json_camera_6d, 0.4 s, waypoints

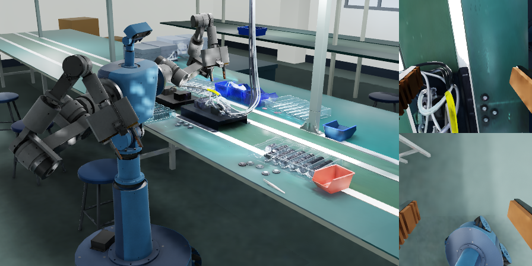R -216 52 1353, 47 87 14, -80 48 -36, 68. L 95 -280 2217, 15 97 18, -88 22 -43, 68. Base. Camera 815, 0 -94 -34
{"right": {"position": [-0.216, 0.052, 1.353], "rotation": [0.384, -0.053, -0.922, -0.798, 0.484, -0.360], "gripper": 0.068}, "left": {"position": [0.095, -0.280, 2.217], "rotation": [0.458, 0.096, -0.884, -0.876, 0.219, -0.430], "gripper": 0.068}, "base": [0.000, 0.000, 0.000]}

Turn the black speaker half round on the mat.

{"right": {"position": [-0.216, 0.051, 1.354], "rotation": [0.384, -0.054, -0.922, -0.798, 0.484, -0.360], "gripper": 0.068}, "left": {"position": [0.095, -0.280, 2.217], "rotation": [0.458, 0.096, -0.883, -0.876, 0.219, -0.431], "gripper": 0.068}, "base": [0.009, -0.018, -0.017]}
